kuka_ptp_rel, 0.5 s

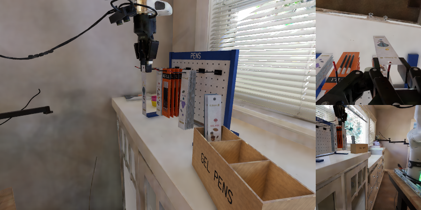R joints -3 -3 5 -104 -1 102 15, 551 14 232, 0 -1 -100, 21 98 -1, 33. Camera 163 -463 272, 66 70 -27, 73 -68 0

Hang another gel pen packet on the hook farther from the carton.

GRIP(18.6)
